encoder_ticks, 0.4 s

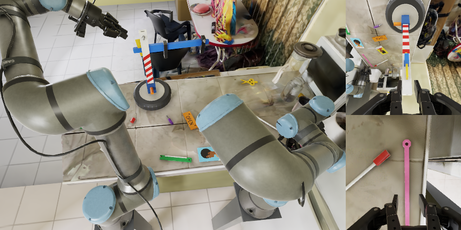R joints 22 -115 149 -123 -89 -341, 219 -478 74, 0 0 -100, -100 -6 0, 44. L joints -68 -107 -63 -120 44 -65, 623 202 439, 6 -73 -68, 100 9 -1, 27. Camera -155 49 945, 56 -3 -83, -9 -100 -3
2300,738,3739,653,1035,-1835,44,1269,834,1332,685,2552,1308,27

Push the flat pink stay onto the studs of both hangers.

2301,779,3767,584,1035,-1833,45,1269,834,1332,685,2552,1308,26
